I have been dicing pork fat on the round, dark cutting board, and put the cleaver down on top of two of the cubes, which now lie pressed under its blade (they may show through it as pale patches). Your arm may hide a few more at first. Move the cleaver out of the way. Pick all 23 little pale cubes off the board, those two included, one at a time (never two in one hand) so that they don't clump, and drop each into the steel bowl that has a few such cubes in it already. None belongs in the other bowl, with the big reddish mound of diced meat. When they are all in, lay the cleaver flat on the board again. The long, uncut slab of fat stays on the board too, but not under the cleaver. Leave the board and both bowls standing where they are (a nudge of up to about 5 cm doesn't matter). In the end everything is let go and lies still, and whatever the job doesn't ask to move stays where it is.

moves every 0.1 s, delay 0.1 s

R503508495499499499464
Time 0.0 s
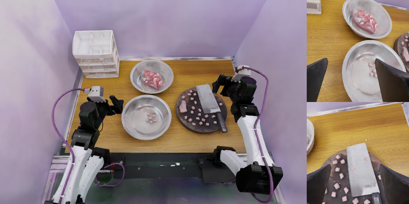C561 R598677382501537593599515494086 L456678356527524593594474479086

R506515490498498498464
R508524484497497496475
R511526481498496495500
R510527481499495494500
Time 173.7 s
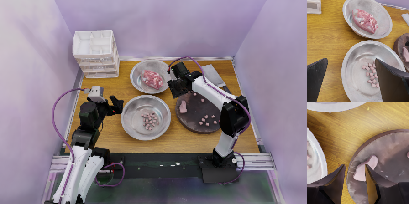C561 R541712387483590539590498543035 L456678356527524593594474479086

R540513514496502499500
R540516514496502499500
R538517516496503500500
R537519518497503500500
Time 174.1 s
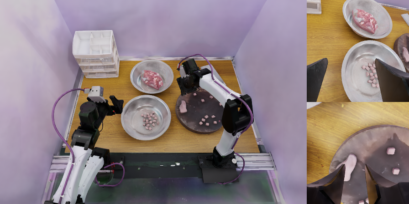C561 R555714392487591539593498537035 L456678356527524593594474479086

R535524519496503500500
R533529518496502500500
R522529513495500500500
R517530510496499500500
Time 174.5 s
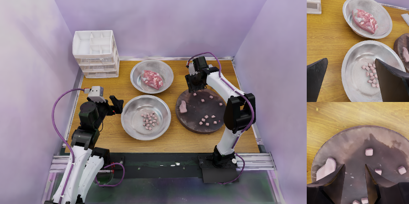C561 R566715397489591540595497531035 L456678356527524593594474479086

R512529509496497501500
R512530508496497501500
R513530508496498501500
R508530505496498501500
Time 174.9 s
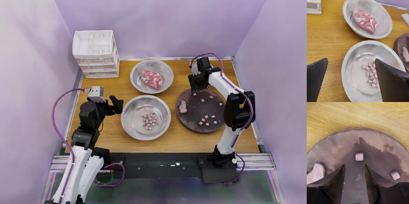C561 R571720401490591540595497531035 L456678356527524593594474479086

R503528502496498501500
R499526501496498501500
R499526501496498501500
R499526500496498501500
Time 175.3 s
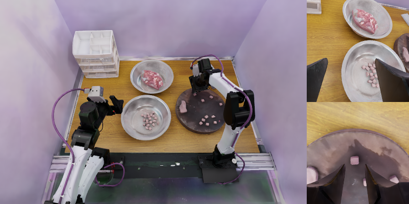C561 R573724402490591540595497531034 L456678356527524593594474479086

R499527500496498501500
R499525499496499501500
R499522500496499501500
R499519500496499501500
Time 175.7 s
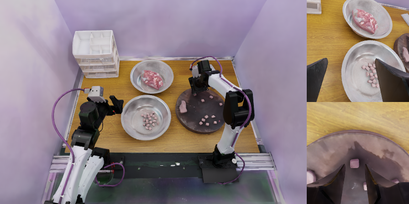C561 R573727402490591540595497531034 L456678356527524593594474479086

R499517500496499501500
R499517499496499501500
R500517498496499501500
R500515498496499501500
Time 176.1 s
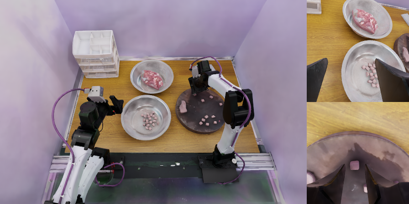C561 R573728402489591540595497531034 L456678356527524593594474479086

R500510498497499500500
R501503499
hold
hold
